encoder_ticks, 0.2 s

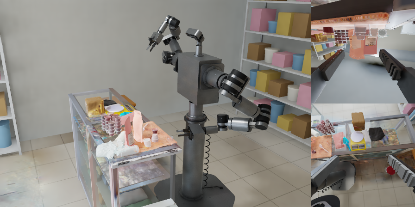R joints 101 28 140 111 123 -99 -136, 179 -515 483, 58 2 -82, -1 -100 -3, 78. L joints -33 -84 150 -116 -38 -44 -102, 225 208 57, 97 -24 -6, 24 97 0, 55. Camera 952 1736 877, -32 -88 -34, -94 35 0
3195,2371,3639,3317,3450,927,495,78,1675,1096,3755,730,1613,1551,885,55

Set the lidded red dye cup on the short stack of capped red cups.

3195,2371,3639,3317,3450,927,495,78,1675,1096,3756,730,1613,1551,885,54
